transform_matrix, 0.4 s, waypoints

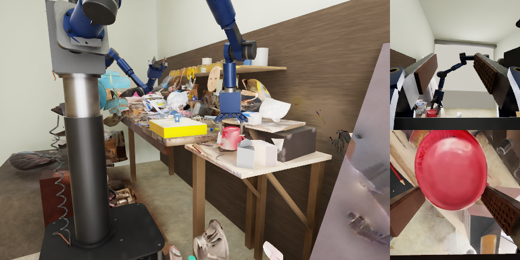R 486 -372 68, 16 14 -98, 76 -65 3, 74. L 373 185 419, -4 -87 49, -100 8 6, 52. Camera -75 -1147 261, 44 88 -18, 89 -45 0
right matrix: 0.630 0.760 0.163 0.486 0.747 -0.650 0.140 -0.372 0.212 0.034 -0.977 0.068; gripper: 0.074
left matrix: 0.088 -0.995 -0.042 0.373 0.486 0.080 -0.870 0.185 0.870 0.056 0.491 0.419; gripper: 0.052

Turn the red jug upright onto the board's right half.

right matrix: 0.628 0.760 0.165 0.431 0.748 -0.649 0.140 -0.348 0.214 0.035 -0.976 0.146; gripper: 0.067
left matrix: 0.086 -0.995 -0.041 0.373 0.485 0.078 -0.871 0.185 0.870 0.055 0.490 0.419; gripper: 0.053
